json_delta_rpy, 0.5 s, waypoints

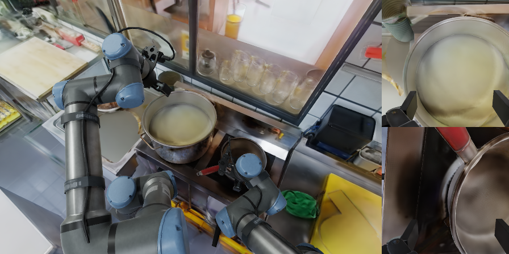R 349 -50 122, 31 6 -95, 93 19 32, 87. L 369 371 414, 45 0 -89, 0 -100 0, 88. Camera -88 -62 1006, 50 31 -81, 53 -85 0

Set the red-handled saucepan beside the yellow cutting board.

{"right": {"position": {"x": 12.1, "y": 5.0, "z": -41.3}, "rotation": {"roll": 0.5, "pitch": 0.0, "yaw": 0.0}, "grip": 0.46}, "left": {"grip": 0.25}}
